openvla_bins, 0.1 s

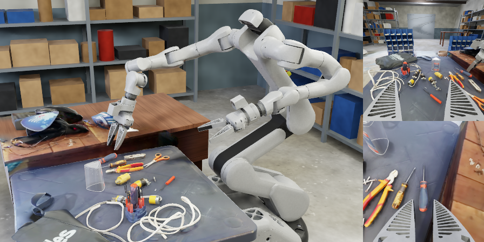R -328 115 1971, -35 93 16, -72 -37 59, 44. L 101 56 1690, -90 41 -17, -32 -34 89, 119. Camera 864, 0 -94 -34

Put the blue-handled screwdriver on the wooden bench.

127 130 129 129 129 128 94 128 128 128 128 128 128 253
